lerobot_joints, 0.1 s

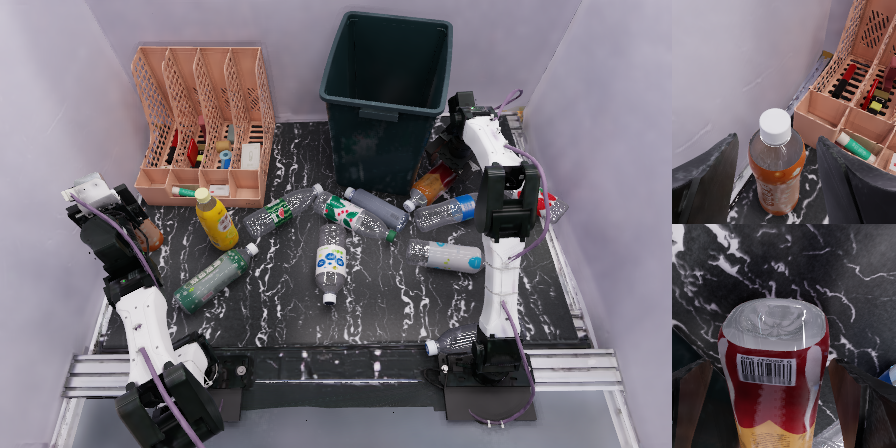R joints 2 138 122 -57 7 49, 522 -285 54, 29 -13 -95, -71 -69 -13, 81. L joints 30 49 30 18 0 0, 288 479 263, 85 52 -1, 52 -85 0, 55. Camera -179 4 954, 51 1 -86, 0 -100 -2
{"right_j1.pos": 2.0, "right_j2.pos": 138.4, "right_j3.pos": 121.6, "right_j4.pos": -57.1, "right_j5.pos": 7.2, "right_j6.pos": 48.6, "right_grip.pos": 92, "left_j1.pos": 30.2, "left_j2.pos": 49.1, "left_j3.pos": 30.0, "left_j4.pos": 17.9, "left_j5.pos": 0.0, "left_j6.pos": 0.3, "left_grip.pos": 62}

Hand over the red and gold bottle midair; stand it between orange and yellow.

{"right_j1.pos": 2.0, "right_j2.pos": 138.9, "right_j3.pos": 119.5, "right_j4.pos": -55.2, "right_j5.pos": 7.4, "right_j6.pos": 48.8, "right_grip.pos": 91, "left_j1.pos": 30.2, "left_j2.pos": 49.1, "left_j3.pos": 30.0, "left_j4.pos": 17.9, "left_j5.pos": 0.0, "left_j6.pos": 0.3, "left_grip.pos": 63}
